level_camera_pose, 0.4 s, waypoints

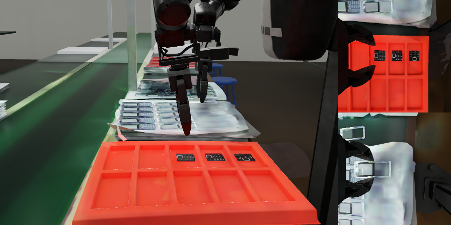R 128 333 1284, -4 100 -1, 7 -1 -100, 53. L 47 301 840, 15 99 1, 5 1 -100, 61. Camera 397, 0 29 96, 100 -1 0
R532583571496600499507499400053 L512575460515599501505501400061

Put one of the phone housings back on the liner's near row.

R539582559500600500509500400040 L512575460515599502506501400062
